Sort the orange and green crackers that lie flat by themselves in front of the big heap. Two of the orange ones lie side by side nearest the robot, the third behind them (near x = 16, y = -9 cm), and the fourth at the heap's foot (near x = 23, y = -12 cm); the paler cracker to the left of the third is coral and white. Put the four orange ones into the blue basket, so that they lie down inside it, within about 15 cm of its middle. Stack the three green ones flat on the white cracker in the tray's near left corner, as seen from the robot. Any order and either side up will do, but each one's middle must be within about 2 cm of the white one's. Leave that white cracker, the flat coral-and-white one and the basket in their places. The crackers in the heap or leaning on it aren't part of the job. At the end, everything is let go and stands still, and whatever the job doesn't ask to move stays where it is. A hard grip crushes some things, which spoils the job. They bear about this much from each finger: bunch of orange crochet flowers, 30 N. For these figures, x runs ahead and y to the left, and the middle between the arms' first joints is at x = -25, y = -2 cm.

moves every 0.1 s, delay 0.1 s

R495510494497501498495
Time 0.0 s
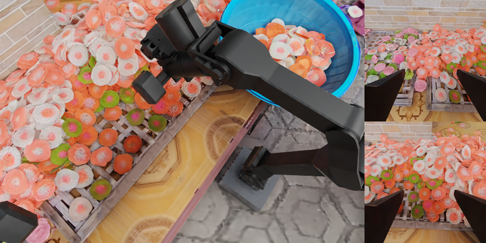C566 R485614336442568545562500579085 L413606248438560551563499578087

R489520487494503497495
R484532479489506494495
R481538475485509491496
R479541474482511488495
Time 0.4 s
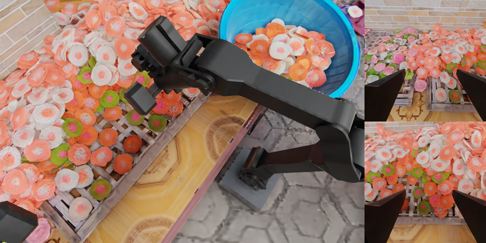C566 R479625329452579538568506573076 L413606248438560551563499578086

R480541474481512487500
R480541474481514486500
R481542475482514485500
R481543476485514486500
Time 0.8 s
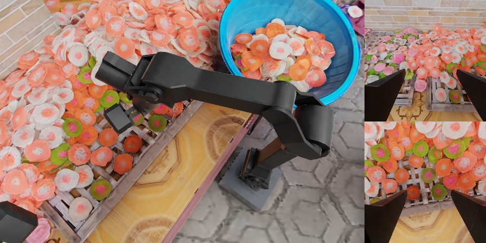C566 R472642318476594523582507557074 L413606248438560551563499578086

R481545476486513487500
R483540479490509490500
R486535484494506494500
R490527489498503498500
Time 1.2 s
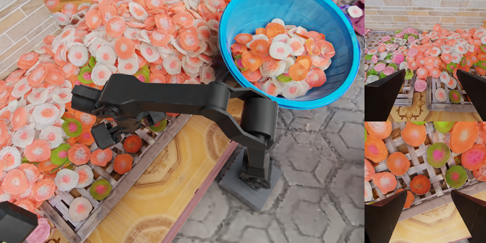C566 R465658310493599512589501545074 L413606248438560551563499578086

R493521492
R497511496
R499503499
hold
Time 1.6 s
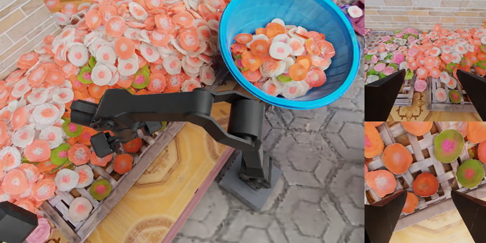C566 R464664308493599511590501544074 L413606248438560551563499578086

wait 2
R496509500
R493520500
R495523500
R498520500
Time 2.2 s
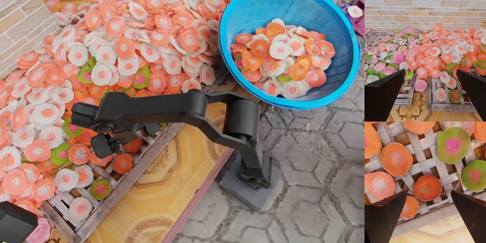C566 R462669308493599512590501544074 L413606248438560551563499578086

R499513500
R500509500
R500505500
R500504500
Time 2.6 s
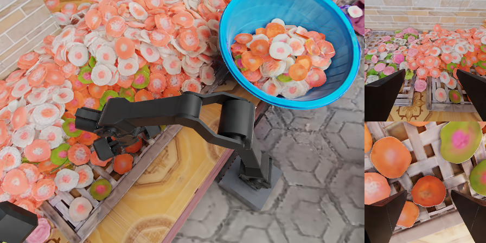C566 R462673308493599512590501544074 L413606248438560551563499578086

R499502500500500500495
R500502499500499499495
R500500500500500500495
R500500500500500500495
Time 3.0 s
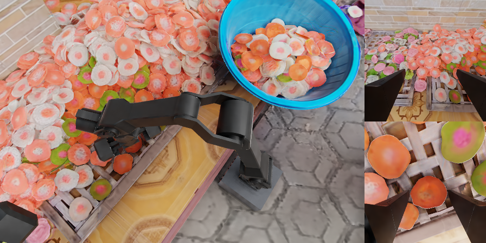C566 R462674308493599512590501544068 L413606248438560551563499578086

R500500501500500500495
R499500500499500500495
R499499500500500500495
R500500500500500500495
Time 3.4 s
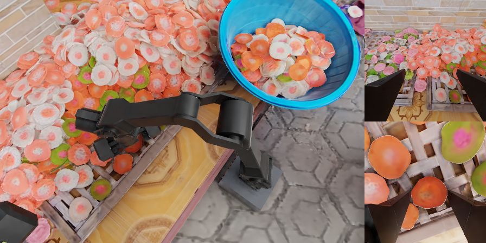C566 R462674308493599511590501544058 L413606248438560551563499578086

R500500500500500500495
R501501500500500500495
R500501500500500500495
R500490499500500500507
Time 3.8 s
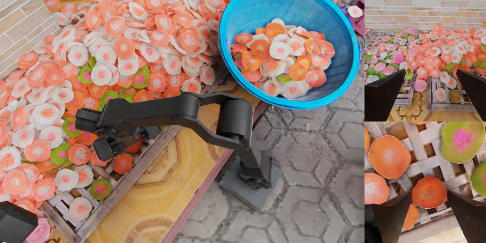C566 R462674308493599512590501544057 L413606248438560551563499578086

R501479500
R499471500
R500470500
R499481501
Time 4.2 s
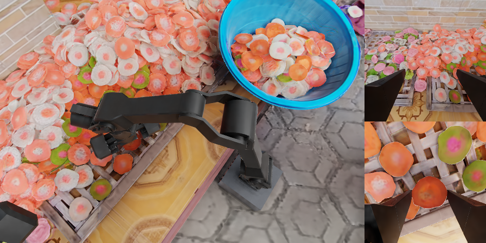C566 R462665308494599511590501544057 L413606248438560551563499578086

R500492500
hold
hold
R505488503500501500500 L505510506497501498495
R511475505500503500500 L510520513493503496495
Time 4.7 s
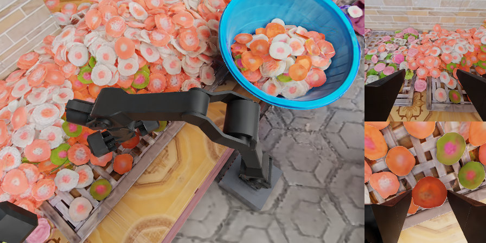C566 R462662308493599512590501544057 L414606248439561550563499578084

R521462510500505500500 L516532519487505493495
R530456514500507500500 L519539523483507491500
R540454519500509501500 L520541523480510488495
R546456521500511500500 L519539522479511487500
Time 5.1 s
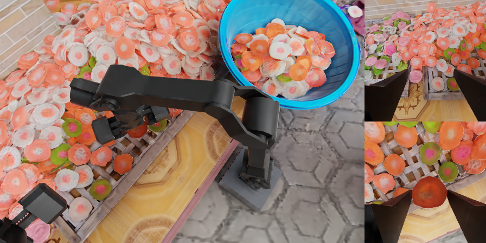C566 R474645313495599512594501535057 L421621257452578540571508570077

R551460523502512502500 L518537521480511486500
R553463524503512504500 L518537520480512486500
R556468525505513505500 L517538519481513485500
R557470526506514506500 L518539520482514485500
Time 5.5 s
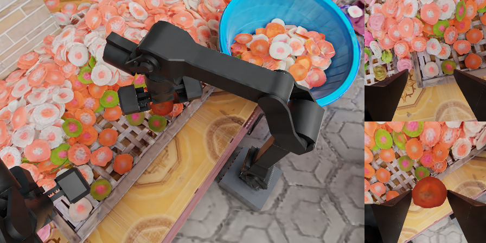C566 R495630323493598516598504518057 L429637264474594521583511555076

R559474526507515505500 L518542521484513485500
R560476527508515504500 L518544521486512485500
R561479527507515501500 L516542518490509488500
R561481528506515500500 L513536515494506492500
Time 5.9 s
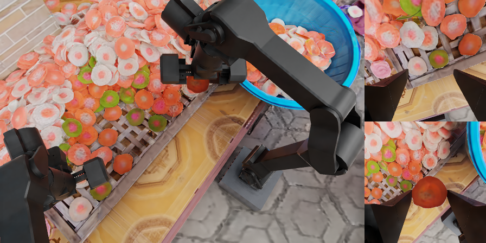C566 R518620334492596528600509498057 L436655272497600504592502539076

R562484528505515498500 L509528511498502497500
R562486528504516498500 L506522509
R563491527503515497500 L503512504
R563494528502514497500 L501503501
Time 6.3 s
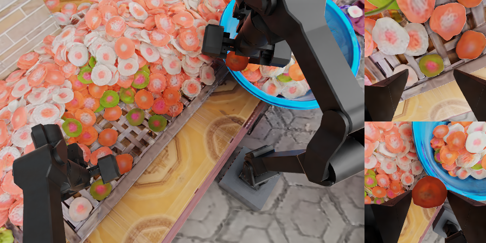C566 R543615345501594534597507476057 L439664275498600502593501537076

R563499528500513498500
R563503528499513498500
R560510526494511499500
R556514525490510501500
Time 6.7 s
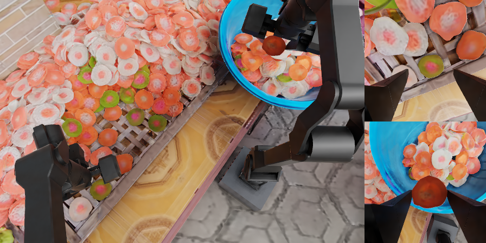C566 R568617356509595530591504459057 L439663275499600502593501537076

R547517520491508502500
R538518516493506502500
R527516512496503501500
R520512510499502501500
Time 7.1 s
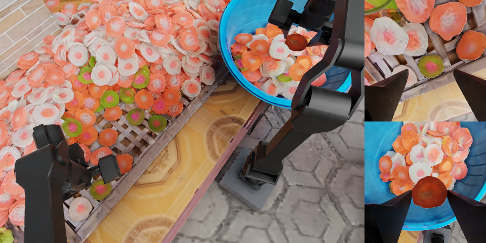C566 R584624362508598518587502451057 L439663275498600502593501537076

R510506505
R503502502
hold
hold
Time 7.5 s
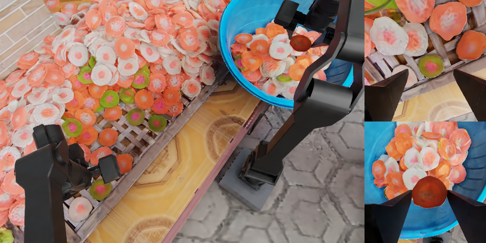C566 R587626364508598518587502450057 L439663275499600502593501537076

hold
R505504511
R509511522499500500500
R514520535497501501500 L502507499
R517524541496501501500 L504514498
R516527538496500501500 L504520497
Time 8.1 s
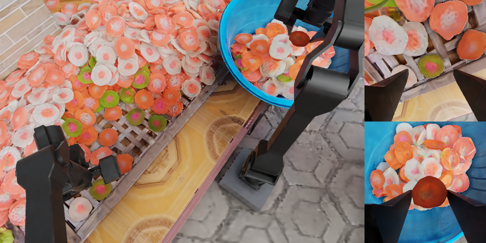C566 R591633376507599515587502450057 L440666274499600502593501537076

R513528532496500501500 L503521498
R509524520 L502517500
R505520511 L501514500
R502513504 L501510500
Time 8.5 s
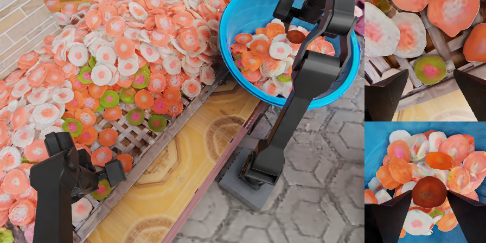C566 R595643385506599512586501450057 L441673274498600502593501537076

R501509501 L500507500
R500505500 L500505500
R500503501 L500505499
R500502500500500500515 L500503499500500500495
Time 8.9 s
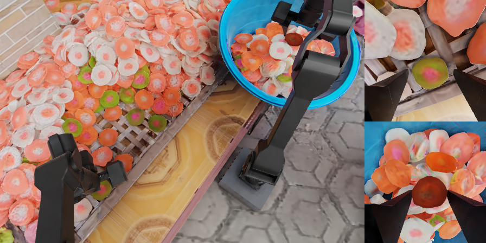C566 R595645385506599512586501450057 L441675274498600502593501537076

R500501500500500501515 L500502499499500500495
R500501500500500500509 L500502500499501500495
L499501500500500500495
L500501500500500500495
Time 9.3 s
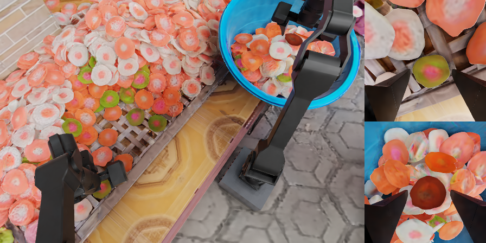C566 R595646385505599512586501450071 L441675274499600503593499537062

L500502499499500500495
L500501499499500500495
L500501499500500500495
L500501499500500500495
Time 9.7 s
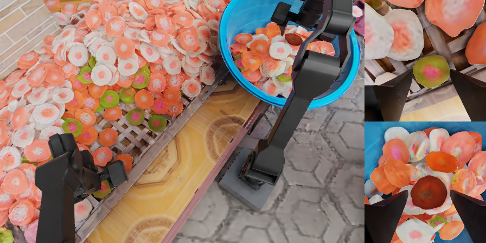C566 R595646385505599512586501450071 L441675274499600503593500537061

L500501499499500500495
L500501499499500500495
R500489500502500500500 L500490500500500500507
R500480500503500499500 L500479500
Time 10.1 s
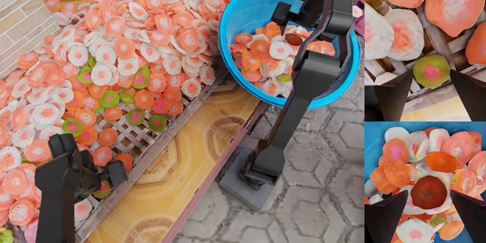C566 R595645385506599512586501450071 L441675274499600503593500537060

R499470497505500498500 L499471501
R498466494506500498500 L500468501
R497468492505500498500 L500480501
R497473491504500498500 L500493501
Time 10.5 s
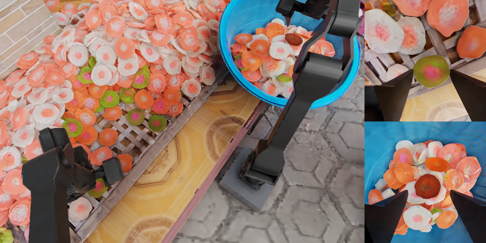C566 R595632383509598520586503450071 L441664274499600502593500537060

R498487494
R499496498
L501498501
L501498501
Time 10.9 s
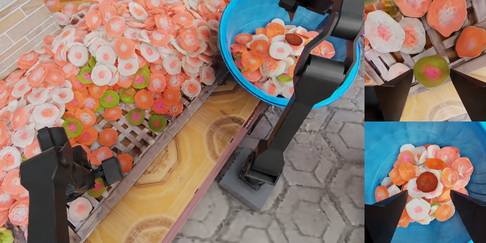C566 R594628382509597522586503450071 L441665274499600502593500537060

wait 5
R489495493500499500508 L494491492
R478489487500498500508 L487482486
R465484479502495499506 L478492475
R458481473504494499500 L473506468
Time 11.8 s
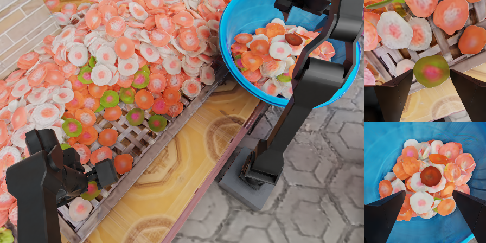C566 R587625377509597522588502453080 L436660269499600502593500537060

R450482467505493499500 L476522471
R446482465505492499500 L483528480
R444486464504490499500 L492526488
R444489464503489500500 L495520492
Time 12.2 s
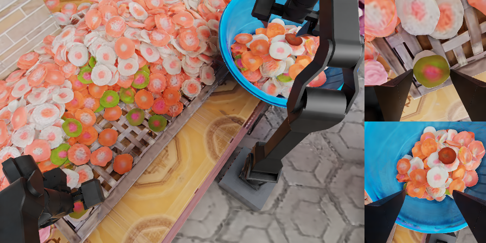C566 R565617364508595530593504464080 L428669259499600502593500538060

R443494463502489501500 L498513497
R443497462501489502500 L500510499
R443502462500488502500 L500505500499500500515
R443505462499487502500 L501503499499500500515
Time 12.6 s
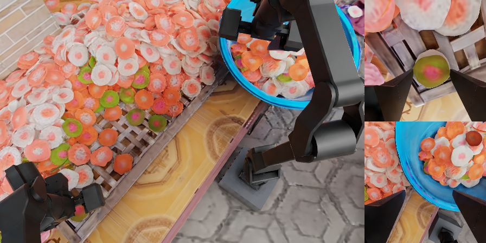C566 R542616349501595532598506480080 L428673259499600502593500537066

R443509463498487502500 L500501500500500500509
R443510463497487502500
R444513463496487502500 L500489498
R444515462495487501500 L499478494
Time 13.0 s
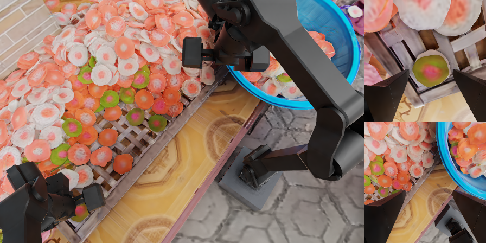C566 R519620334494596528600507498080 L428672259499600502593500537074

R445517463494487500500 L497467486
R445519464494487499500 L496463478
R446521464494488497500 L496468477
R446522464494488495500 L496475479
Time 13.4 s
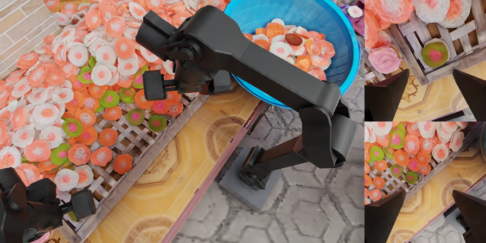C566 R498628320492598519599505515080 L426658251499600502593500537074

R447525465495489495500 L498487488
R448527466496489495500 L500496497
R449530466498489498500
R449533467499490500500
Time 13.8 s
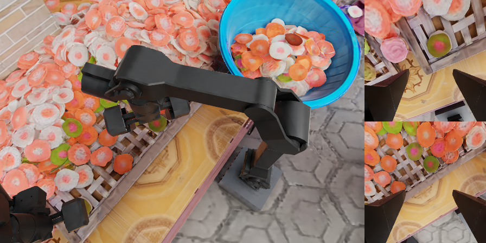C566 R477639306496599513595500531080 L426655248499600502593500537074

R454537470500491500500
R458539473500492500500
R468537479499494501500
R475534484499496501500
